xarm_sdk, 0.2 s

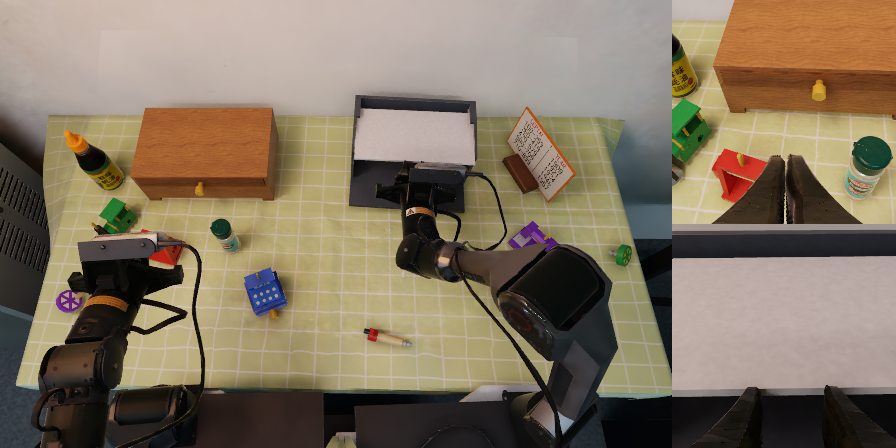R 436 -115 114, 93 -5 -36, -6 -100 -1, 26. L 218 317 246, 82 11 -55, 10 -99 -5, 0. Camera -13 19 861, 40 2 -91, 2 -100 -1
right.set_servo_cartesian([436.4, -114.8, 114.1, -178.8, -69.1, -4.3])
right.set_gripper_position(219)
left.set_servo_cartesian([217.8, 317.1, 245.9, -174.4, -56.1, 1.0])
left.set_gripper_position(0)

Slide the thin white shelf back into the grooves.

right.set_servo_cartesian([444.3, -114.8, 110.3, -178.8, -68.2, -4.0])
right.set_gripper_position(216)
left.set_servo_cartesian([217.8, 317.0, 246.0, -174.4, -56.2, 1.0])
